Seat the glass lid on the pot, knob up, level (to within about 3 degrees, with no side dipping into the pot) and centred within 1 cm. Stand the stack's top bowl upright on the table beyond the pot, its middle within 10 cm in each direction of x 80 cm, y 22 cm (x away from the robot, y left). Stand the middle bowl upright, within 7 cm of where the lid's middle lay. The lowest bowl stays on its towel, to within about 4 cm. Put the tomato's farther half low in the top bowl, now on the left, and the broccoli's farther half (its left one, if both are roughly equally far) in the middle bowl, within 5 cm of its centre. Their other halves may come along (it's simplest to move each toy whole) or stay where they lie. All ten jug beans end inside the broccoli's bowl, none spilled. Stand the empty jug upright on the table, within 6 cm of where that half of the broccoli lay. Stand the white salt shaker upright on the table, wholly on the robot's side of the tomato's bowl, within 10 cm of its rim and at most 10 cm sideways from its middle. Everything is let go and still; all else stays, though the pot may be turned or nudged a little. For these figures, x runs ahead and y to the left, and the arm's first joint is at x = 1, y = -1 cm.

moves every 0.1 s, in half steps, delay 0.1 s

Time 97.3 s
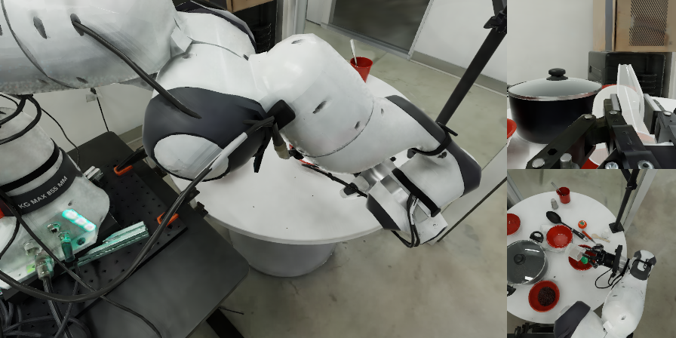C549 R541610386453485587588501547026e485540316

hold
R495486508487500489490
R489476515474498479490
R480466520463496470490
R468456523455494466490
R456454518451492463490
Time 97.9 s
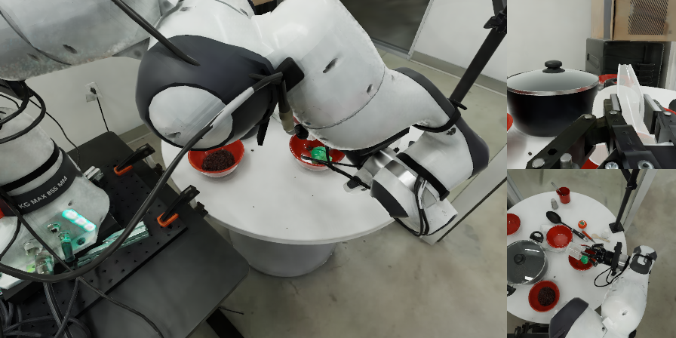C549 R542606390453504588588498547026e485523320

R445458511451492463490
R438464500451492463490
R432468492451492463490
R429474483453492465490
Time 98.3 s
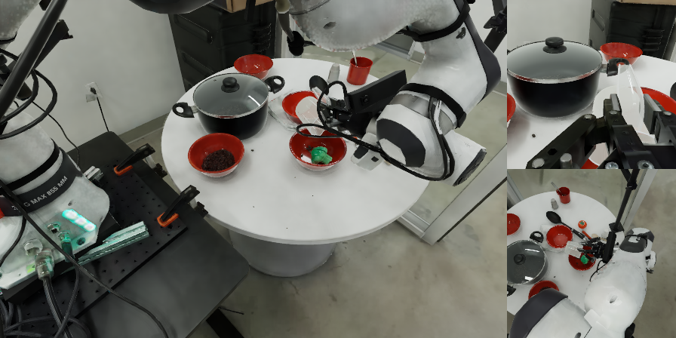C549 R538600391454533582586494551026e479499328

R428476479453492465490
R428480473453490465490
R429482469453490465490
R431488463455490466490
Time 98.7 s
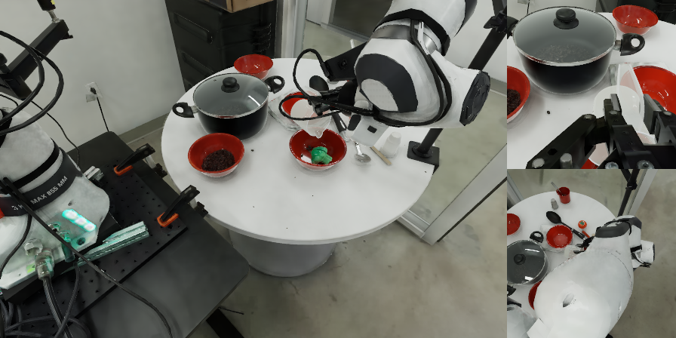C549 R532597389458555573584493554026e469482333

R433490460455490466490
R436496456455490466490
R438500454453490465490
R442506454453492467490
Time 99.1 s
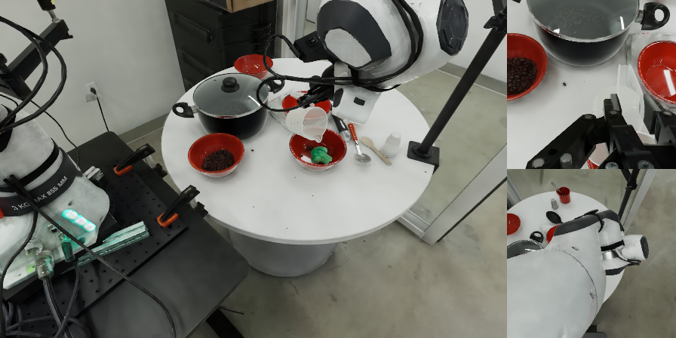C549 R525596384467575557581490559026e456469336

R446510455453492467490
R454516455453492467490
R460520454453492467490
R466526457455492468490
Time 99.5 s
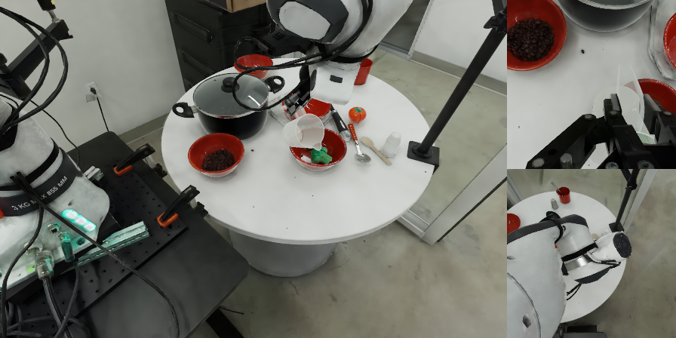C549 R519599377482592534577492563026e444461337

R472530459455492468490
R477534464457492468490
R483536466457492466490
R489538471457492466490
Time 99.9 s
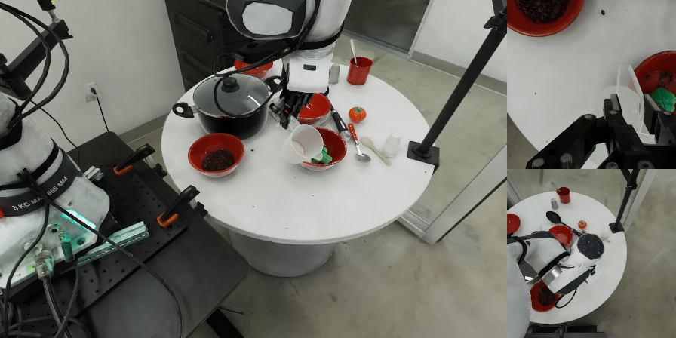C549 R516605370497599511575495566026e439458340

R492538475457492466490
R496542482457490466490
R501548484457490466490
R507560487459490468490
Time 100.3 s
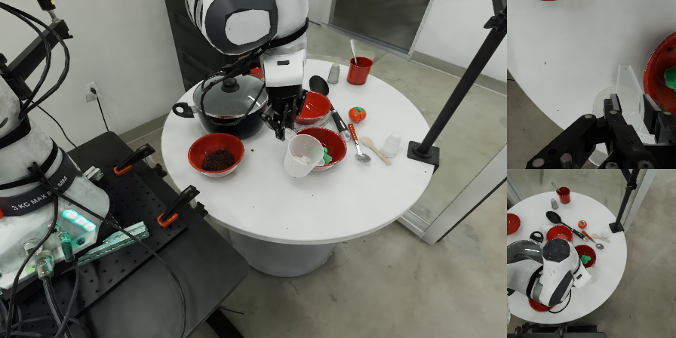C549 R514609366511599492573498569026e436460347

R513568485461490470490
R520578484472492477490
R526582484481492484490
R528578483489492491490
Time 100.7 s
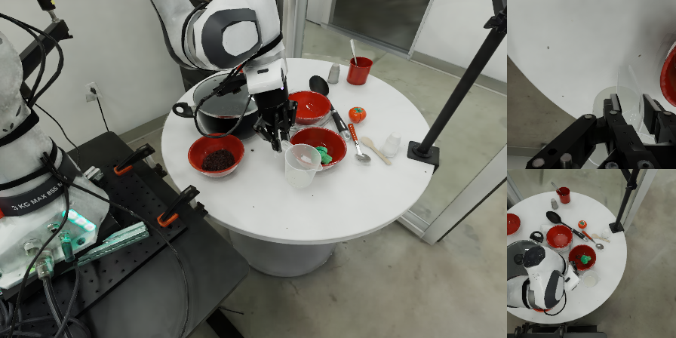C549 R513618363522595478572499569026e434466360

R530568485492492495490
R526554496496492498490
R524548504498494498490
R521542510498494500490
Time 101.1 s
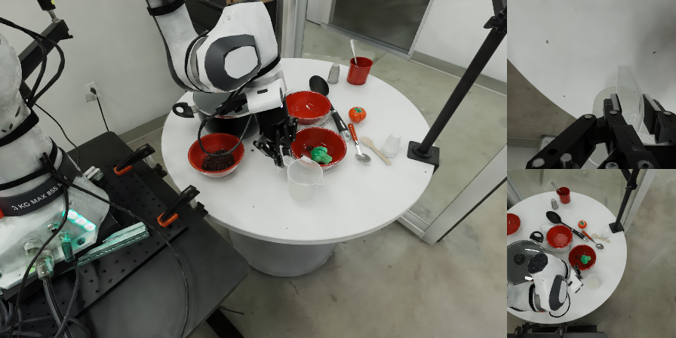C549 R515624359524594476571500570026e438472367

R519540512500494500490
R517540514
R517540514
R515540511
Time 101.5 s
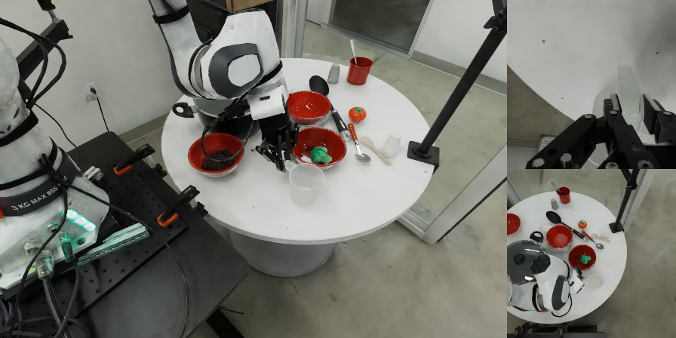C549 R516628358524594475571500570026e440475368

R515538511
R513532513
R513528515
R510524517
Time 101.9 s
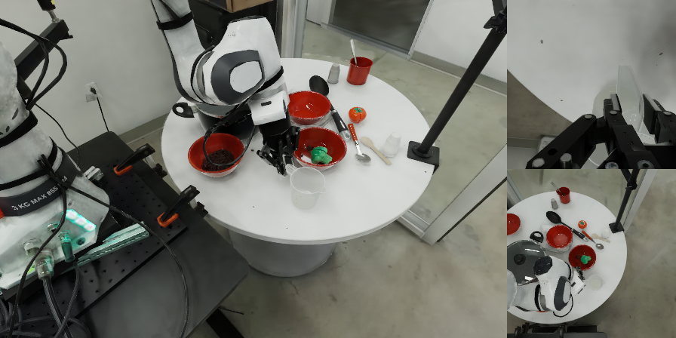C549 R517630357524594475571500570026e441476369

R510522519
R508520519
R508520517
R509518513
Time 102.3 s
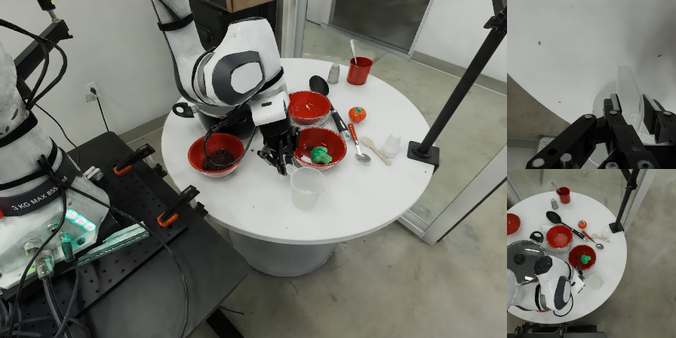C549 R517631359524594476571500571026e442478369

R507514507
R506508503
hold
R500498500500498500532
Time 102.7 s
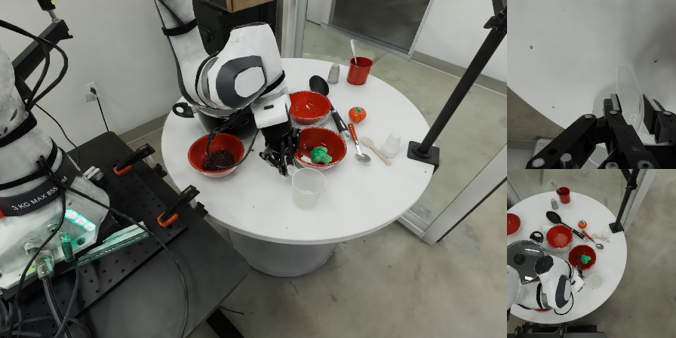C549 R518633360524594476570500571026e444479370

R498496500500498500532
R498496500500498500532
R498496500498498500525
R496496500498498500516
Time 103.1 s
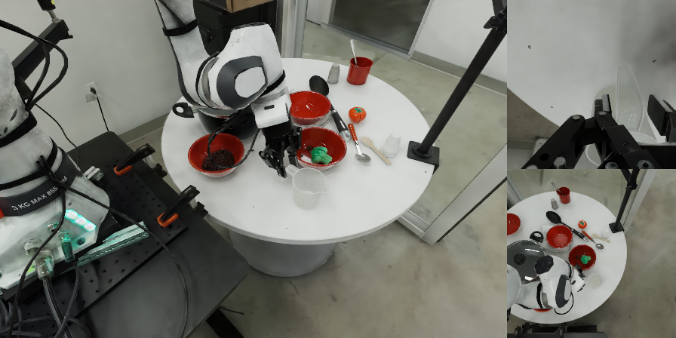C549 R518633360525594476570500571051e444479370

R496496500498498500507
R496496500
R496496498
R498496498
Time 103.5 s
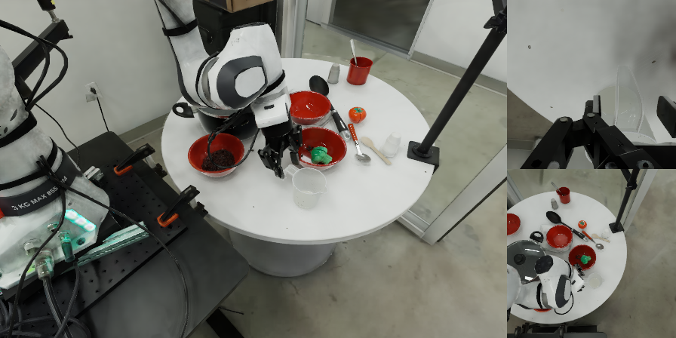C549 R518633360525594476569500572058e443479370

R498498496
R496498496
R496500496
R496500496
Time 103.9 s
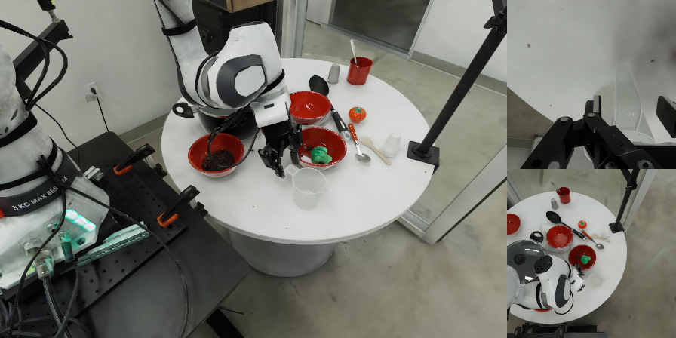C549 R518632360525594476569500572058e443479370

hold
hold
hold
hold
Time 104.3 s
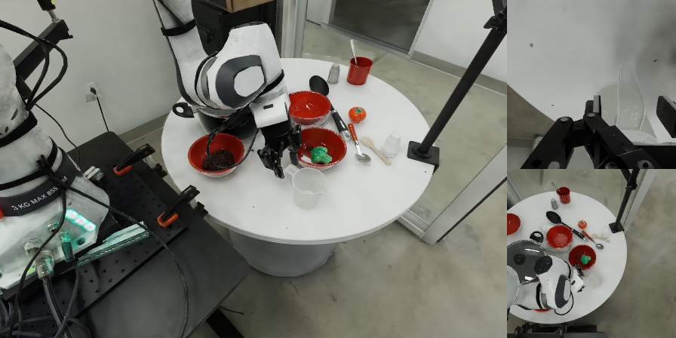C549 R518632360525594476569500572058e442478370

hold
R508466503
R518432506500496500500
R546412518502480502500
R567404532502466504500
R581420538501460506500
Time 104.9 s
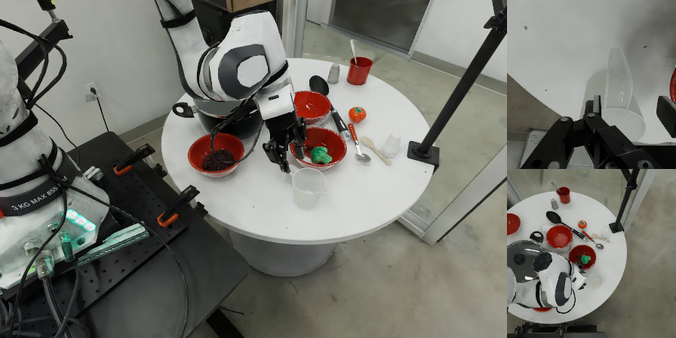C549 R523624362528593477563500578058e442475367

R591442537502460504500
R587462532502464504500
R587480534502464504506
R591490541500464504506
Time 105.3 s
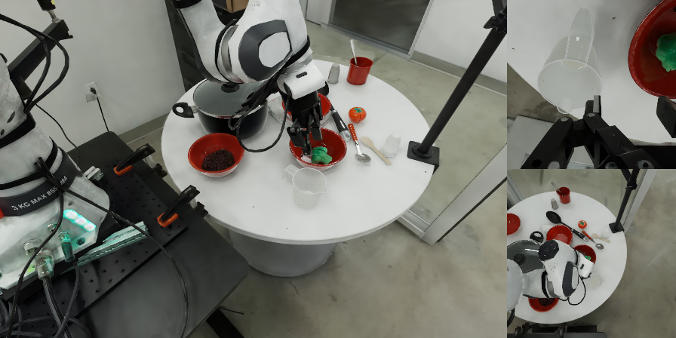C549 R537616367532594485544499590062e446472359

R589494540500466504500
R594500543500464504500
R598508543498464504500
R597514541498464502500
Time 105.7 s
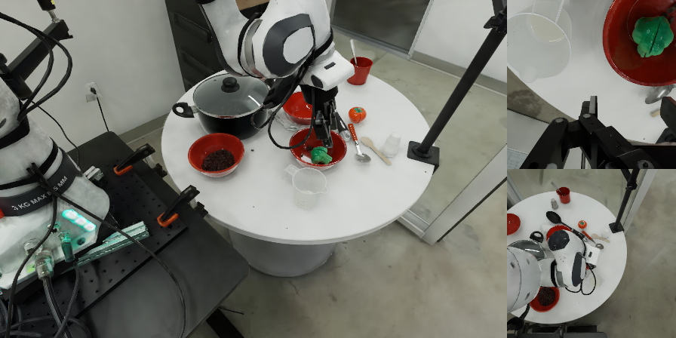C549 R549614372533594491527500596064e453474354

R601518542498464502500
R602522544500464502500
R600522544500466502500
R604522544500464502504
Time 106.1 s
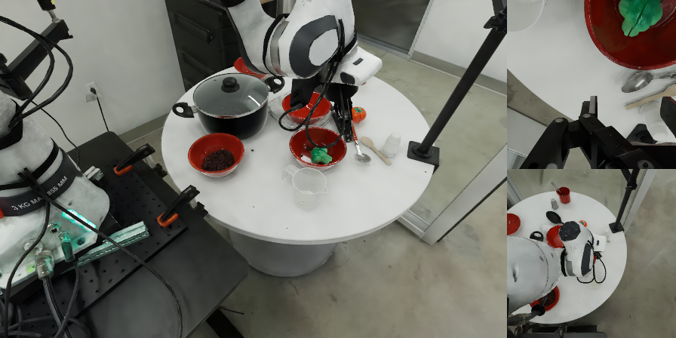C549 R559615377534594496511500599064e460479351

R606524546500462502500
R602524546502464502500
R606526546502464502500
R606528546502466502500
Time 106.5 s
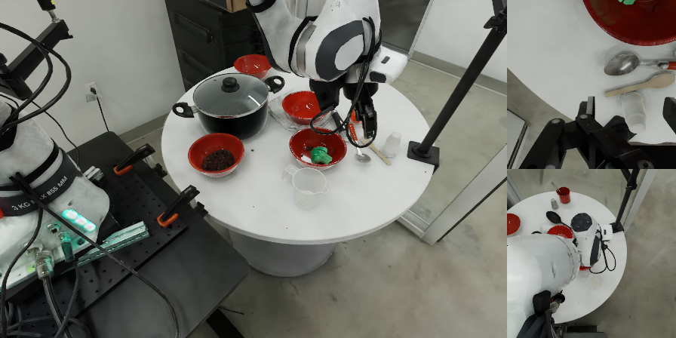C549 R571617382533594501493501600068e468486347

R602528544502468500500
R581522536502476500500
R571522533504480500500
R563520532504482500500
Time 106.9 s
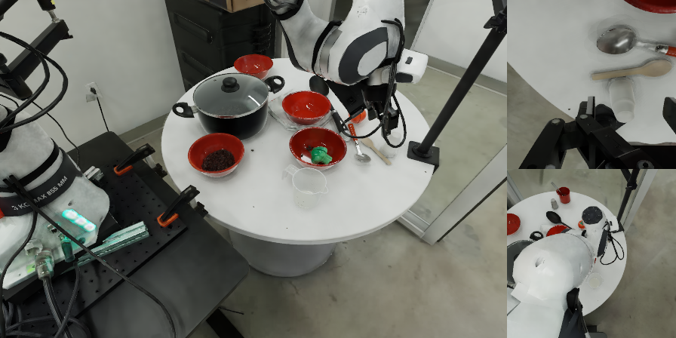C549 R581620386532595506479502598068e474494343

R561516530504482500500
R556514527504484500500
R550512523504488500500
R546512520504490500500
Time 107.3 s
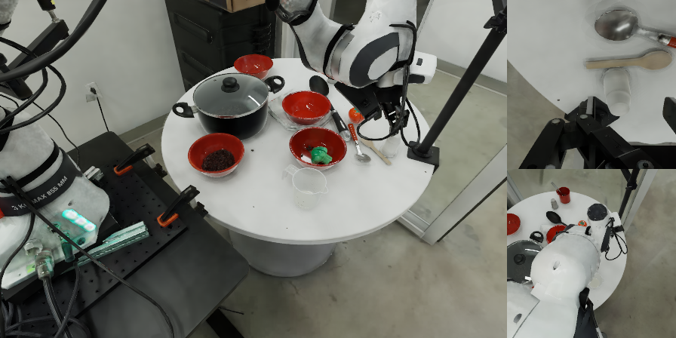C549 R586622388531595508471501596068e477500342

R542510520504490500500
R540508520504490500500
R538508520504492500500
R535506517504494500500
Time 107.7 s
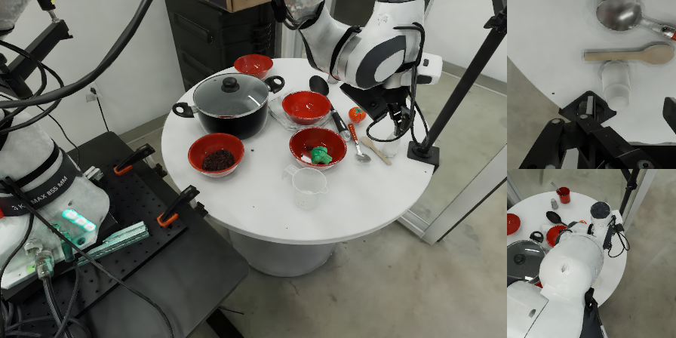C549 R590623390531595510466501594068e479504341

R529506515
R525504512
R521502510
R519500510
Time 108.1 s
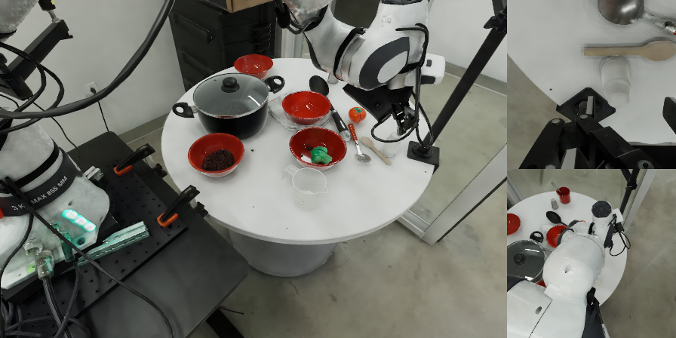C549 R591623390531595510465502594068e480506341

R517500510
R515500509
R515500507
R512502505
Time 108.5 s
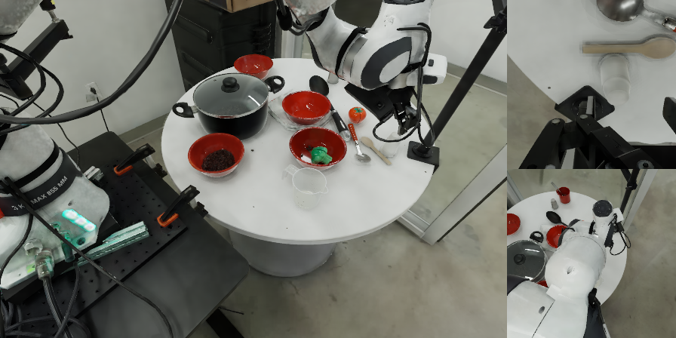C549 R593623391531595511465500594068e480507341

R508502505
R502502504
R500500504
R498498502
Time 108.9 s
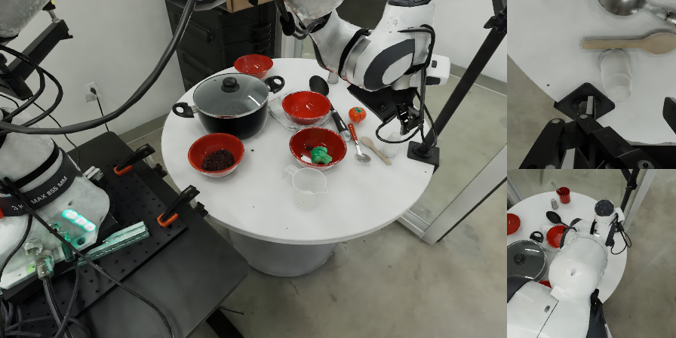C549 R594624392531594512465500594068e481509340

R498498500
R498498500
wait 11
R506524497
R515544495
R520554496
R528562501
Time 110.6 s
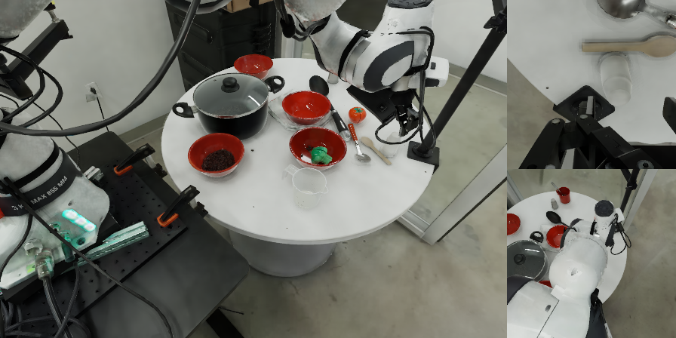C549 R593627391530595511465500594068e481511340

R530560505
R529552509
R529544509
R527536509
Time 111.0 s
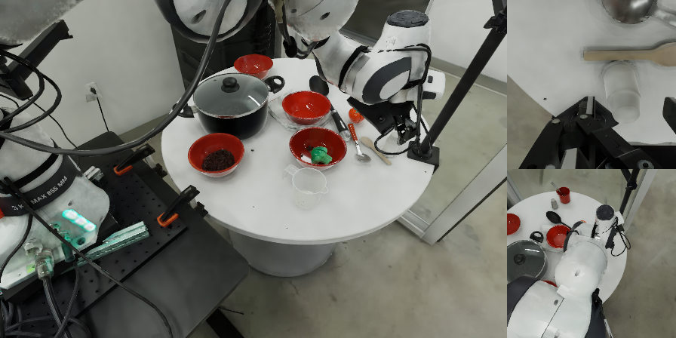C549 R595634391529595511464500593068e482518341

R525530508
R524528506
R522528506
R522528504
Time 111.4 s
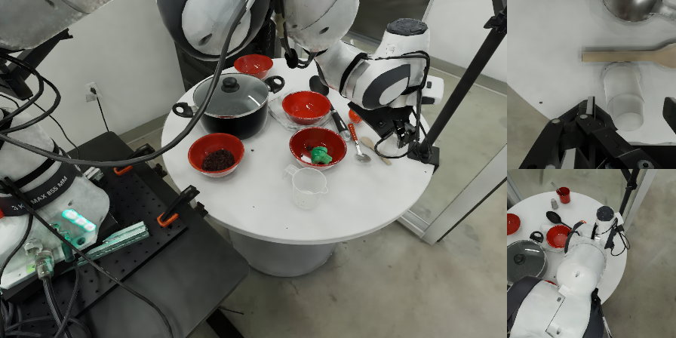C549 R597637392529595512464500593068e483523342

R520524504
R518518504
R516512503
R514510501
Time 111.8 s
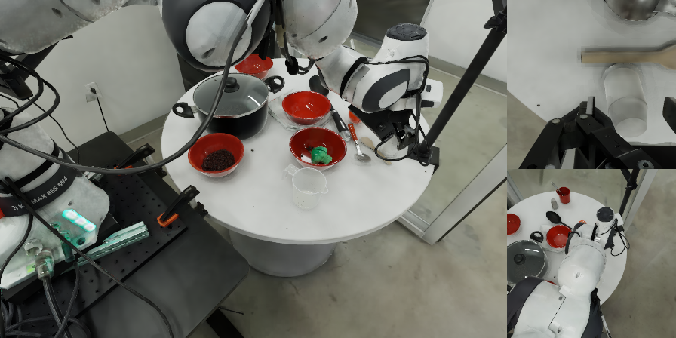C549 R598639392530595512464500593068e483526342

R514508501
R510508501
R506506501
R504504500
